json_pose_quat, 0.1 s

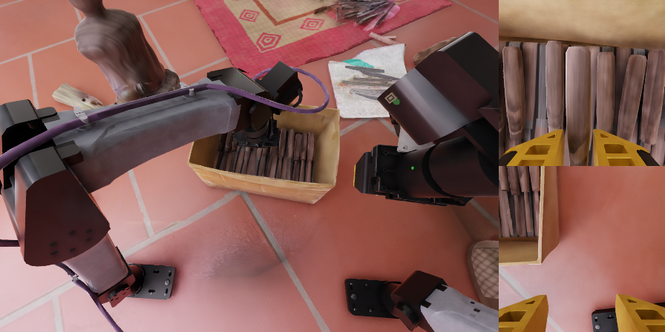R 191 -195 240, 29 -4 -96, -10 -99 1, 42. L 350 18 108, 37 -2 -93, -5 -100 0, 17. Camera 57 1 559, 42 6 -90, 6 -100 -4
{"right": {"position": [0.191, -0.195, 0.240], "rotation": [0.015, 0.988, -0.051, 0.148], "gripper": 0.042}, "left": {"position": [0.350, 0.018, 0.108], "rotation": [0.003, 0.982, -0.027, 0.188], "gripper": 0.017}}

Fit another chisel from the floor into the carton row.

{"right": {"rotation": [0.014, 0.988, -0.051, 0.148], "gripper": 0.043}, "left": {"position": [0.353, 0.014, 0.114], "rotation": [0.002, 0.978, -0.027, 0.209], "gripper": 0.000}}
